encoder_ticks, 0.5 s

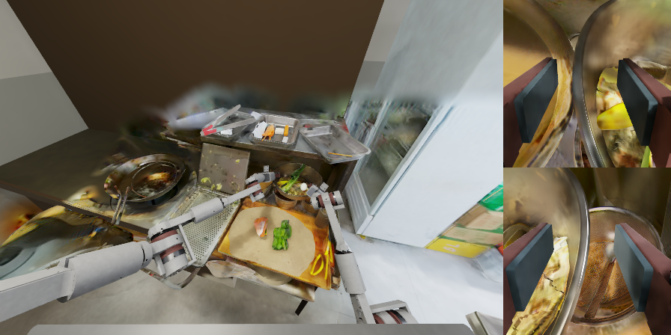R joints 121 -94 -97 -86 -32 71 56, 728 -346 150, 73 -40 -55, -62 -72 -30, 43. L joints -132 -112 146 -40 13 32 -67, 851 -125 146, 73 -41 -55, -27 -91 31, 43. Torso joints 620. Base. Head 0 38. Camera 112 -1 787, 78 0 -62, 0 -100 0
3427,980,940,1068,1687,2852,2686,43,545,779,3710,1596,2195,2416,1286,43,620,0,0,2048,2048,2480

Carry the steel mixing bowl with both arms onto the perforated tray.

3427,981,938,1083,1685,2840,2695,44,542,771,3706,1620,2214,2397,1272,43,620,0,0,2048,2048,2478
